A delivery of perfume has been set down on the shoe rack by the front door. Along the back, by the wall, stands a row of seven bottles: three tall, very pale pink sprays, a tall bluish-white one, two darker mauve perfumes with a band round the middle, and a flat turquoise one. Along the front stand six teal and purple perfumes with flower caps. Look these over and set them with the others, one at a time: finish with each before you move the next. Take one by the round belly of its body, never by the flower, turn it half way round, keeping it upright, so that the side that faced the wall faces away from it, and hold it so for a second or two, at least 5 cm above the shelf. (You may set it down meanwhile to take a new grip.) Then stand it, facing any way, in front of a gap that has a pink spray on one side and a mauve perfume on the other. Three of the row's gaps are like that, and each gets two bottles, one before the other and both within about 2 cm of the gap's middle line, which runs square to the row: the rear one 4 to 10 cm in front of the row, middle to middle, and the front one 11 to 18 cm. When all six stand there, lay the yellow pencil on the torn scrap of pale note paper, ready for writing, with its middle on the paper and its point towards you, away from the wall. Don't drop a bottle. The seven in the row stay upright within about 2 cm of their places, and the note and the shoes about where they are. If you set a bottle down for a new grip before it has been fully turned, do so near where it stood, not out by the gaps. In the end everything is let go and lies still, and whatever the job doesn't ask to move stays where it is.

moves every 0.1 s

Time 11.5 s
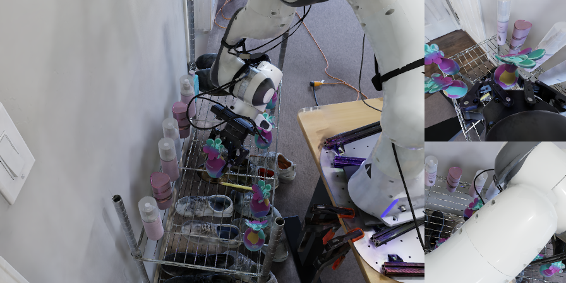C551 R501745423451571450431503572062e551586428

R487484499502530502490
R489485503502522502490
R491486505503516503490
R493486507503510503490
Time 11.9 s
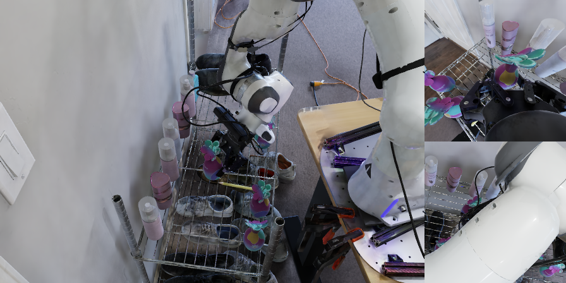C551 R499744421442571461447504585062e552585427

R494487508503506503490
R494487508503504503490
R494487508504503503490
R494488508504502503490
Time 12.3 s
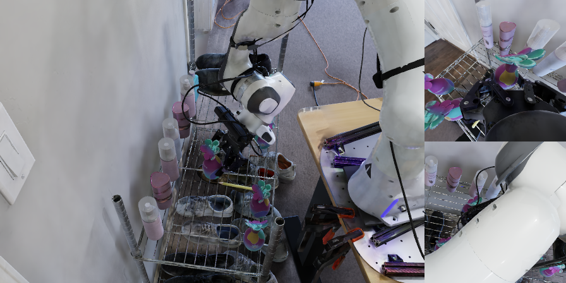C551 R498743422440571464451503587062e553584427

R495489506503501503490
R497492504
R499496502
hold
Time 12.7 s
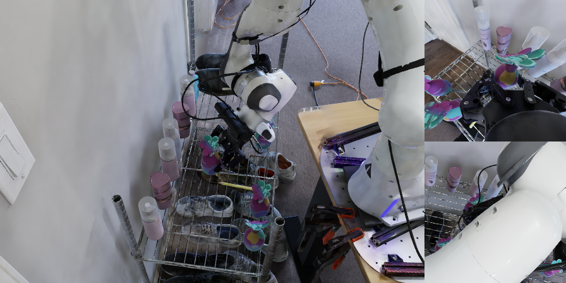C551 R498740423438571466452500588062e555582427

R500502499
R499502499
R499502499
R499502500
R499502500
R499502500
R499502500
R499502500
R499502500
R499502500
R499502500
R499502500
R499502500
R499502500
R499502500
R499502500
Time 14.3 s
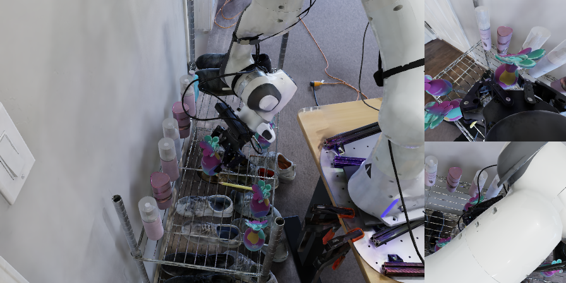C551 R498740423438571466452500588062e555582427

hold
hold
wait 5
R493500497500499500490
R485500492500497500490
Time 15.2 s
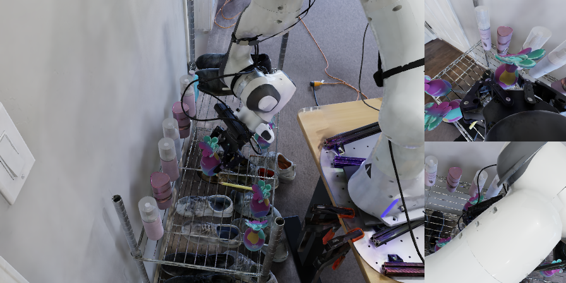C551 R497741423438571466451500587062e554582427

R471504485500494500490
R460507478499491499490
R460514477499491498490
R465521479499491497490
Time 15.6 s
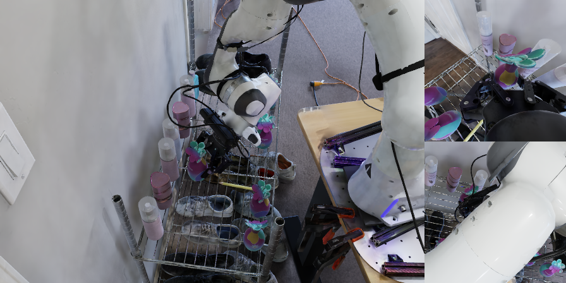C551 R486742417440570461445498583062e549585424

R478534486499494497490
R488545493499496498490
R496547499499498498490
R500545503
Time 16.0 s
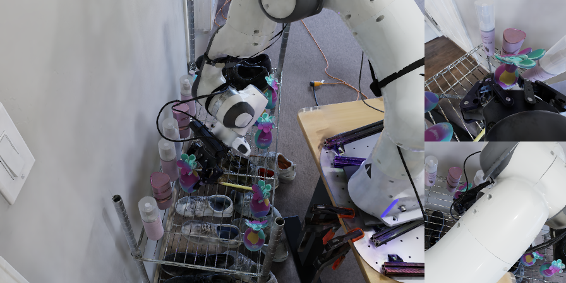C551 R481752413442570459442500582062e543594424

R502537504
R501528504
R500519503
R499514502
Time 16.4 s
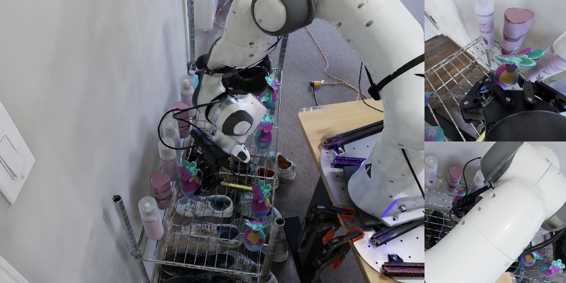C551 R481760414442570459443501582062e541602426

R500510502
R501508501
R502506501
R502504501
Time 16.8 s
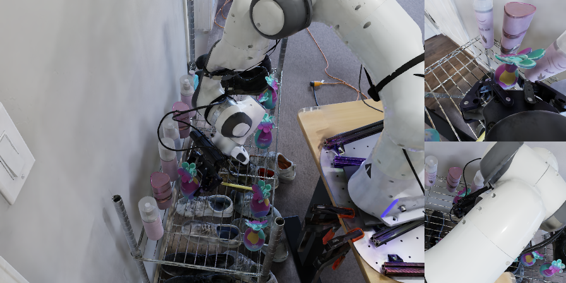C551 R481762414442570459443501582062e541604426

R502503501
R502502500
R502501500501498500525
R503501500500498500525
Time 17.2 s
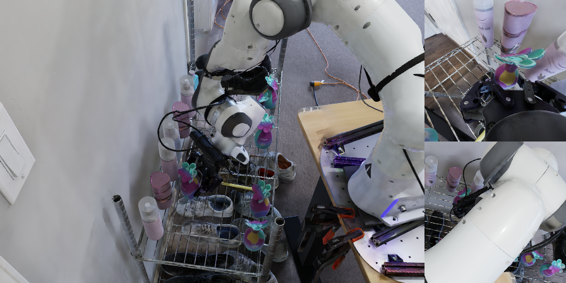C551 R481762414442570459442500581065e541604426

R502500500500498499525
R502500500500499499520
R502500500500500499511
R502501500
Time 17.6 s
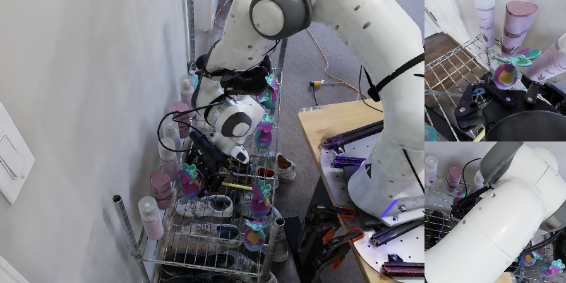C551 R481762414443570458440499580087e541604426

R502501500
R502501500
hold
hold
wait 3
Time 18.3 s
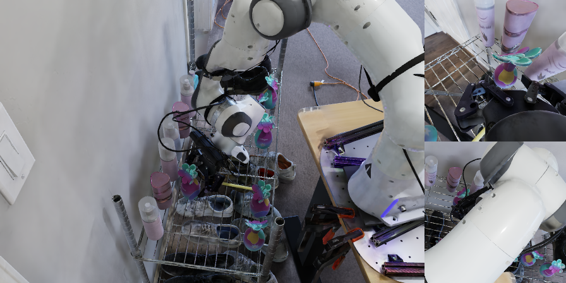C551 R481762415443571458441499580087e541604426

hold
hold
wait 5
R504491502
R508483505
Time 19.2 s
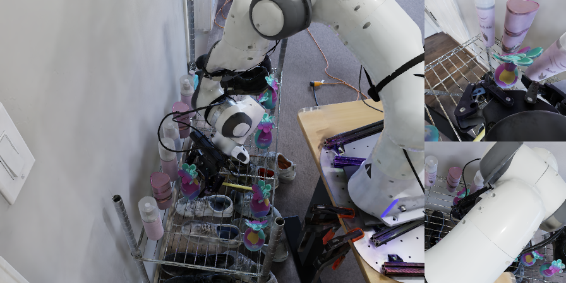C551 R482762414443571458441500581087e541603426

R515466511
R522449516
R528438517499496501500
R533433516499492502500
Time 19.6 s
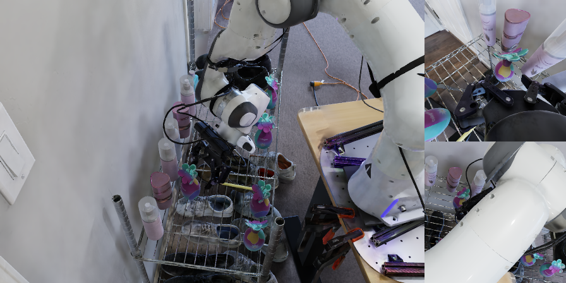C551 R488754419447573457438500578087e544596426

R537443506498484503500
R540455496497477503500
R548465488497468502500
R553471484497461502500
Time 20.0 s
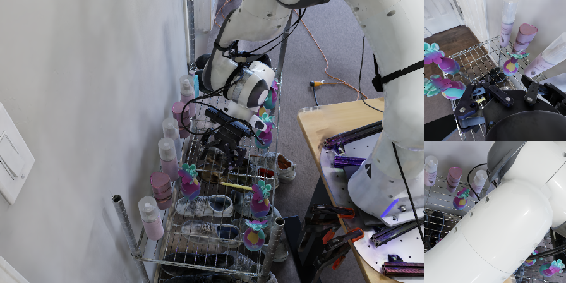C551 R501743420460573444419501559087e549585425

R558474483497457502500
R559476483497454502500
R556478483498455502500
R553481484498455503500
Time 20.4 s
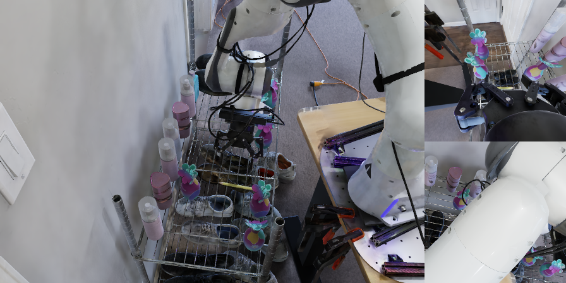C551 R519740416491572431401503517087e550583423

R545483485498461503500
R540485487497466504500
R530486489497475504500
R523487492496481504500
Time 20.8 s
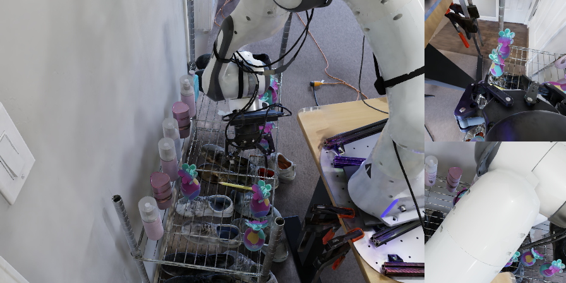C551 R529739414512572432401504486087e547582419

R514487494496489504500
R508487496496493504500
R504488497496496504500
R503488497496497504500
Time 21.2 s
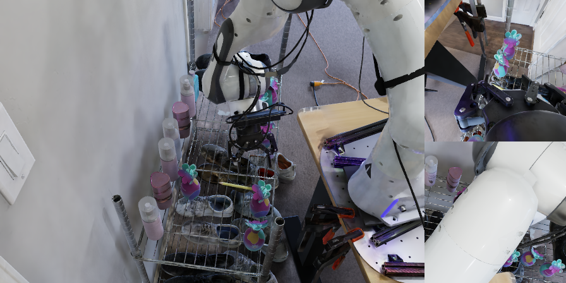C551 R532739413518572433402504478087e547581418

R502488496496498503500
R502488496496498503500
R502489497497498503500
R501492498
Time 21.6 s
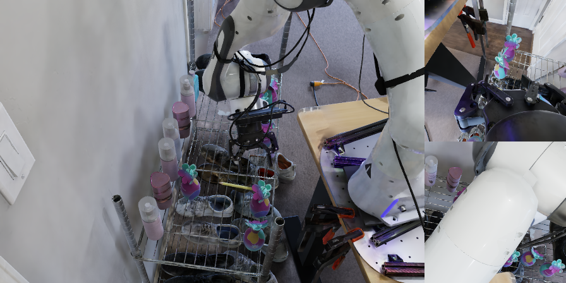C551 R533737413518571431403501476087e547581418

R500496499
R500499499
hold
hold
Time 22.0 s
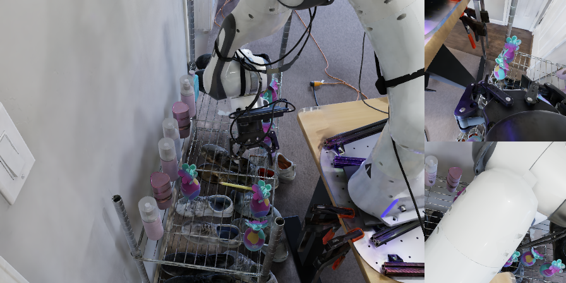C551 R533735412517570431403500476087e548580417

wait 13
R500510496
R501519491
R503537481
R504553474
R505560470
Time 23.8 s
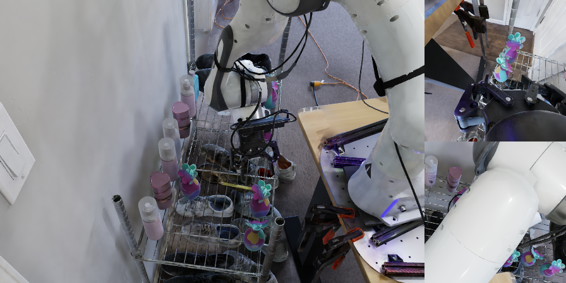C551 R535743407518570431403501476087e545585419

R505562470
R502552477
R500542484
R497530492
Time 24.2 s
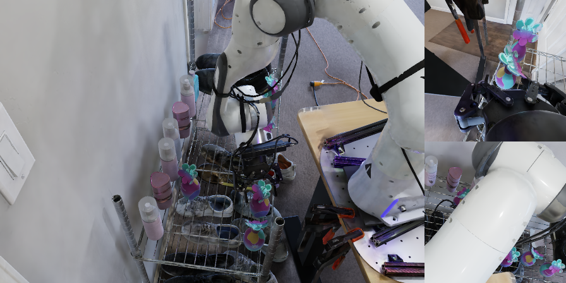C551 R538758399519569430403501475087e540597421

R496521496
R495514498502502502500
R496511499502502502500
R497508500
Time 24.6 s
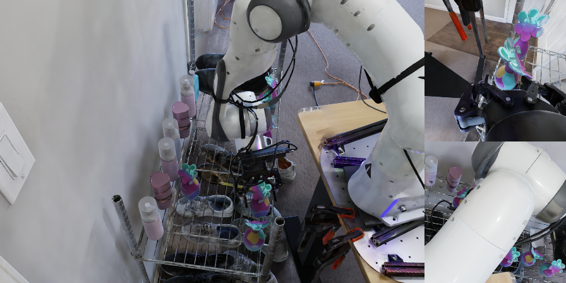C551 R537761397518570431403501476087e539600421

R497506501
R497505501
R497504501
R497504501
R497504501
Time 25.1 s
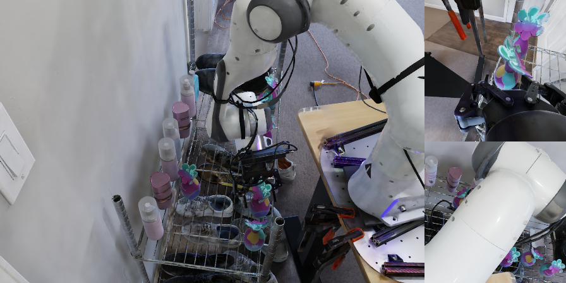C551 R537762398517570431403501476087e539600422

R498504500
R499503500
hold
hold
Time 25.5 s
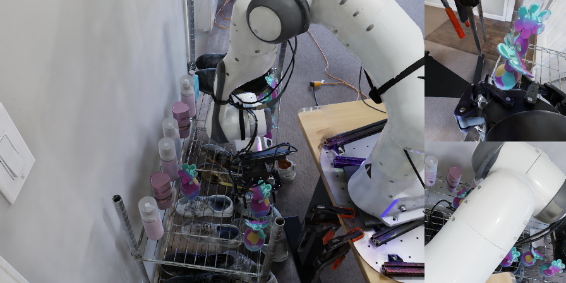C551 R537763398517571431403500477087e539601422

hold
hold
hold
R500499500500500500460
R500499500500500500460
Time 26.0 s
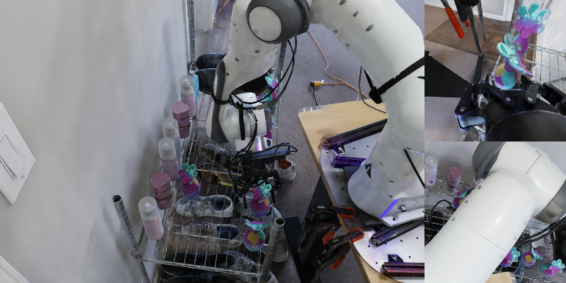C551 R536763398516571431403500477080e539601422

R500499500500500500460
R500499500500500500460
R500499500500500500460
R500499500500500500460
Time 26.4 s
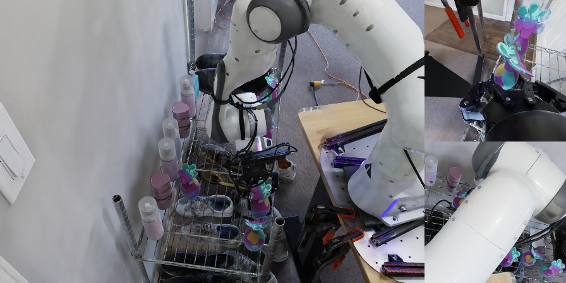C551 R536763398516571431403500477062e539601422

R500490500500500500460
R500481500500500500460
R499463499500497500490
R498445499500494500490
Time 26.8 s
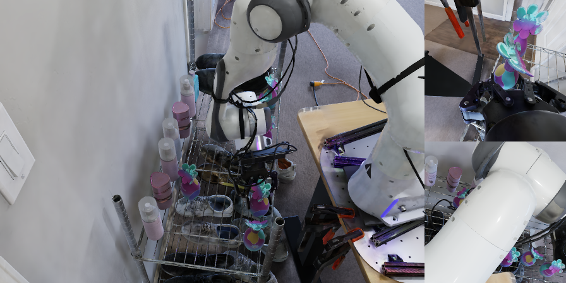C551 R535761398516571432403499476062e539599421

R496438497499484499490
R496437495499475498490
R494447494500465496490
R492458493502458495490
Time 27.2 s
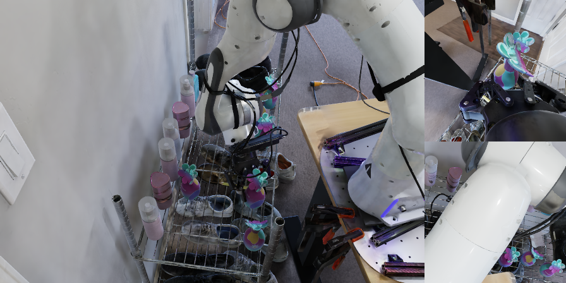C551 R532750398526571435409495459062e540589415

R491468494502454494490
R488475497503452494490
R487479501503451494490
R487480505504451495490
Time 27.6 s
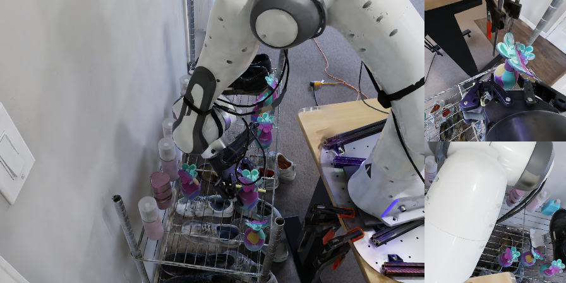C551 R525743394555572459444495417062e534587400

R486481508504451495490
R486481510504451495490
R485481511504450495490
R484482512504450496490
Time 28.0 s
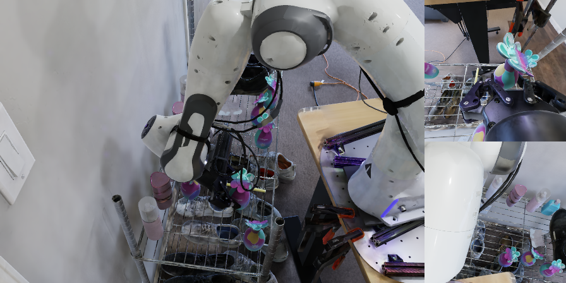C551 R520740393568573491490497401062e531587387

R482483512504449496490
R481483513504449496490
R480483513504449496490
R478483513505449497490
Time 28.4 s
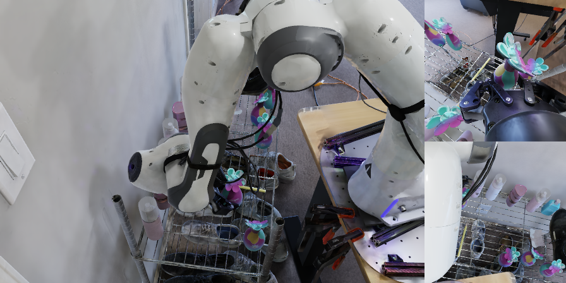C551 R515740393565573521534497406062e530587376

R476483513505449499490
R474484512504449500490
R476485510503449500490
R477483509503450500490
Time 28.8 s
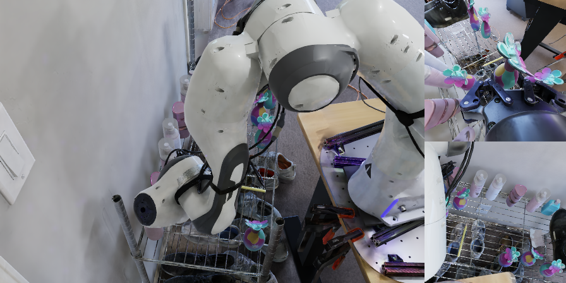C551 R506740393543572554580498440062e532587365

R477483508503450501490
R477482507503450501490
R478482506503452501490
R479482504502455501490
